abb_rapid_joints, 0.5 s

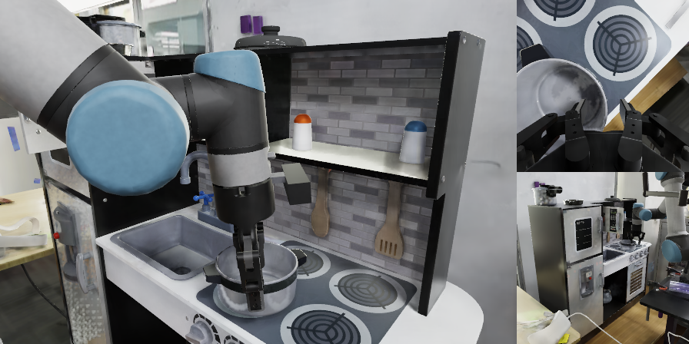R joints -217 -69 113 -139 -92 13, 522 -234 51, 6 -8 -100, -77 -64 0, 45. Camera 202 -496 328, 75 60 -27, 62 -78 0
MoveAbsJ [-217.0,-69.3,112.6,-138.7,-91.7,13.3], vmax, fine, tool0;
g_MoveTo 45.3;

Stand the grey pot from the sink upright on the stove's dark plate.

MoveAbsJ [-219.7,-81.0,113.6,-128.0,-91.4,10.1], vmax, fine, tool0;
g_MoveTo 85.0;
